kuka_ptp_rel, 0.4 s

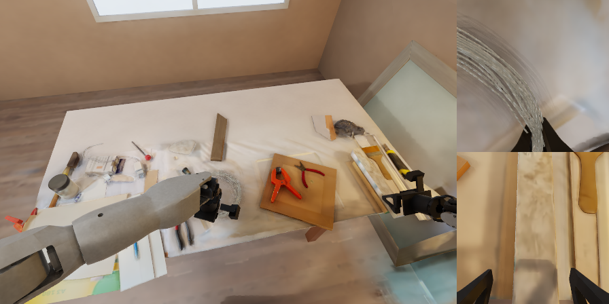R joints -16 -77 57 87 -76 -9 1, 514 -541 70, 64 13 -76, 19 -98 -1, 69. L joints 40 41 -76 -93 -27 37 70, 467 125 29, -3 1 -100, -96 27 3, 8. Torso joints -53. Base. Head 0 53. Camera 159 63 816, 60 -1 -80, -2 -100 0

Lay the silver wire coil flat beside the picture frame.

R: PTP_REL {A1 -2.23, A2 -5.06, A3 -1.24, A4 10.28, A5 4.16, A6 -11.23, A7 1.50}
R: GRIP(70.6)
L: PTP_REL {A1 1.91, A2 1.75, A3 1.73, A4 -3.28, A5 -0.85, A6 1.29, A7 2.47}
L: GRIP(0.0)
SET_base({forward 0.0, left 0.0, turn_left -0.07})
